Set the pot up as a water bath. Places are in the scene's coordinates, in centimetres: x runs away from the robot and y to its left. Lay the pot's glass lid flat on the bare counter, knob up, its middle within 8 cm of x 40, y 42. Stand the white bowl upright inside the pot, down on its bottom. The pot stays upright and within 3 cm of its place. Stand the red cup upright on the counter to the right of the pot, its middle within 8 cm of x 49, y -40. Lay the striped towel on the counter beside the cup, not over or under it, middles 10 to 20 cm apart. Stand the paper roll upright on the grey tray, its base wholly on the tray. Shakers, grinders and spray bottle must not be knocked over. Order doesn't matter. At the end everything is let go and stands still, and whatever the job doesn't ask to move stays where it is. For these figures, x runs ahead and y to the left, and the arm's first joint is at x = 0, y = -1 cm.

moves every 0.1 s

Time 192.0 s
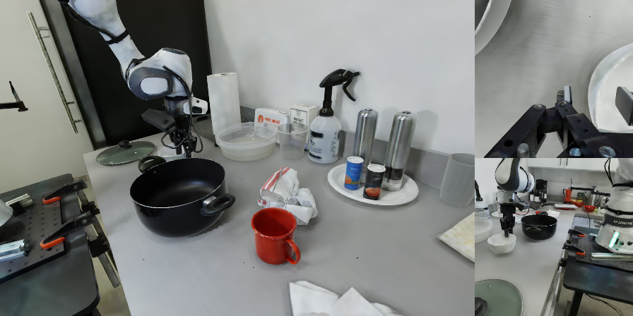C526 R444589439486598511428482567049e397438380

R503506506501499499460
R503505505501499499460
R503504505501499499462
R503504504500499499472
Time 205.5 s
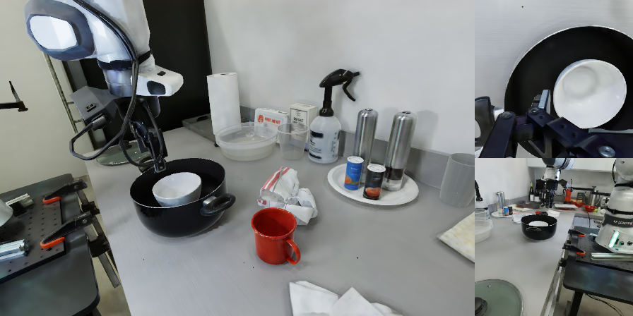C526 R447560371490598515440482578089e367416350

R500498498
R501498500
R502498500
R503499500
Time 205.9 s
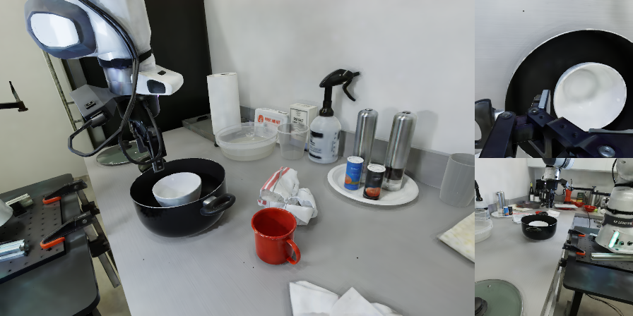C526 R446560370489598514440482578089e367416349

R503500500
R502500500
hold
hold
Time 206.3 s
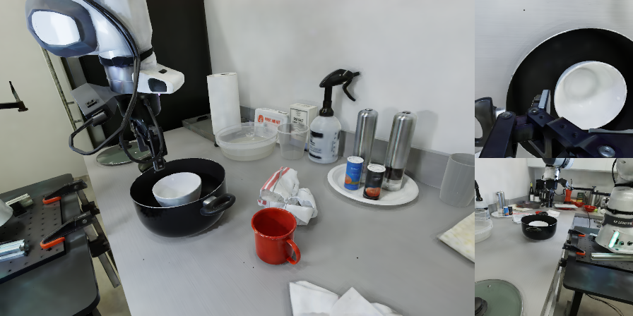C526 R447559370489598514440482578089e367416349

hold
R500502500
R500502500
R500502500
R500502500
R500502500
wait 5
